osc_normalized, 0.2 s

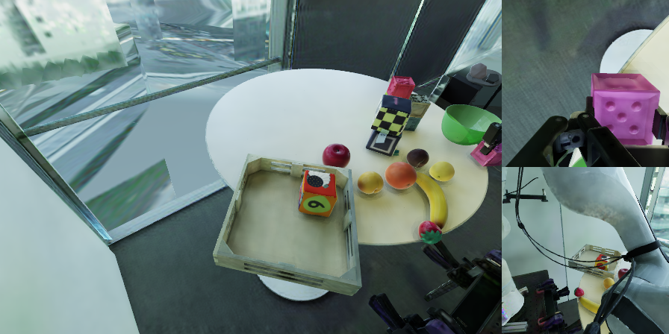R 366 -432 47, 1 1 -100, 47 88 1, 50. Camera 315 448 518, 58 -38 -72, -55 -84 0

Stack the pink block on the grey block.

[0.001, -0.003, 0.147, 0.000, 0.000, 0.000, 0.78]
